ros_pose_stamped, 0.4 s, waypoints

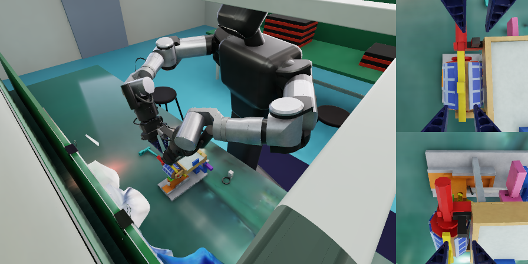R 438 -21 201, -8 37 -93, -98 -21 0, 24. L 436 73 217, 10 -47 -88, -98 -20 0, 27. Camera 644 618 871, -39 -65 -65, -86 51 0
right_pose: {position: {x: 0.4378, y: -0.0207, z: 0.2005}, orientation: {x: -0.765, y: 0.615, z: 0.149, w: 0.120}}
right_gripper: {position: 0.0243}
left_pose: {position: {x: 0.4361, y: 0.0727, z: 0.2168}, orientation: {x: 0.752, y: -0.611, z: 0.191, w: 0.156}}
left_gripper: {position: 0.0267}

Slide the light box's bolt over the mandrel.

right_pose: {position: {x: 0.4353, y: -0.0189, z: 0.2004}, orientation: {x: -0.763, y: 0.613, z: 0.160, w: 0.127}}
right_gripper: {position: 0.0239}
left_pose: {position: {x: 0.4379, y: 0.0661, z: 0.2144}, orientation: {x: 0.756, y: -0.605, z: 0.185, w: 0.166}}
left_gripper: {position: 0.0260}
